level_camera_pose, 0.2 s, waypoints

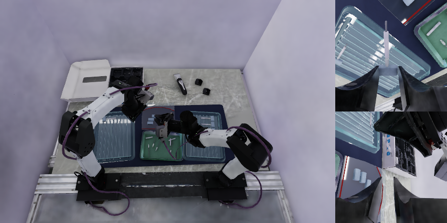R -35 810 447, -93 20 30, -1 -84 55, 19. L -162 834 467, 11 98 16, 71 3 -70, 31. Camera 965, 2 86 52, 100 -3 0
R491702362407520530499416555019 L459708367511598516571503430031

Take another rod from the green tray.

R500714360417543535511452587020 L440717366512599506543500410000
